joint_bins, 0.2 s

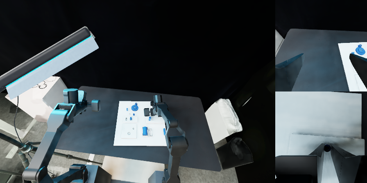R joints 9 115 79 -29 0 0, 462 -178 36, 43 6 -90, 15 -99 0, 9. L joints 1 70 75 -45 0 0, 352 253 287, 78 1 -63, 2 -100 0, 86. Camera -44 -67 861, 66 4 -75, 7 -100 1

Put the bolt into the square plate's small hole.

128 125 133 120 128 128 0 128 128 128 128 128 128 255
